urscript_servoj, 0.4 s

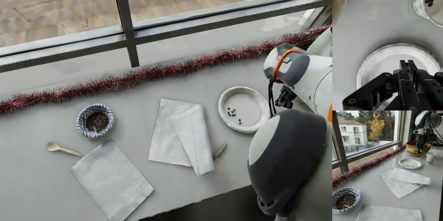R joints -34 21 -1 -110 -1 134 -101, 515 -358 120, 1 -2 -100, -92 38 -2, 8. Camera 144 92 826, 45 -2 -89, -5 -100 1
servoj([-0.5880, 0.3748, -0.0174, -1.9208, -0.0136, 2.3300, -1.7587])
rq_move(231)

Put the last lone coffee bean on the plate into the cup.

servoj([-0.6699, 0.2655, -0.0500, -1.9593, 0.0152, 2.2379, -1.8909])
rq_move(255)
